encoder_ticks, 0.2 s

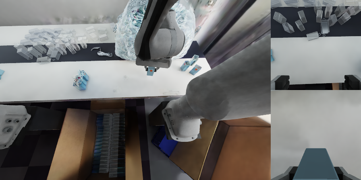R joints 13 1 16 -169 20 161 64, 259 -336 84, -17 3 -99, -16 -99 -1, 41. L joints -1 -39 0 -158 -1 119 46, 327 467 326, 0 -1 -100, -2 -100 1, 78. Camera -76 -224 523, 41 -1 -91, -4 -100 0
2194,2060,2228,130,2270,3878,2776,41,2038,1603,2049,245,2040,3405,2571,78

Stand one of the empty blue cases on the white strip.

2205,2098,2231,131,2220,3911,2763,38,2038,1603,2049,245,2040,3405,2571,78
